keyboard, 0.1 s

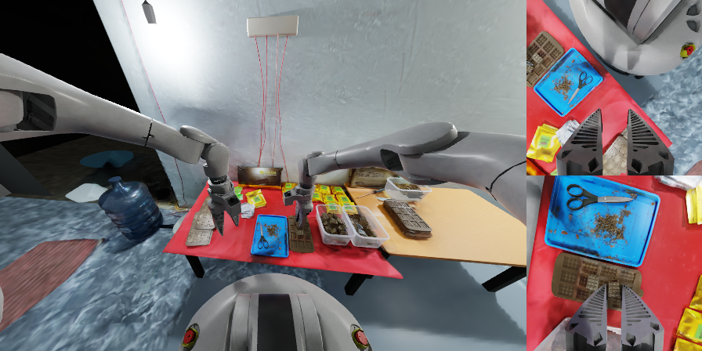R 178 634 527, 0 100 0, -16 0 99, 32. L -146 516 404, 0 100 0, -76 0 -65, 58. Base. Camera 657, -1 55 84, 100 1 0

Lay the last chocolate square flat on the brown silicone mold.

R> r5 s2 z6 L> z2
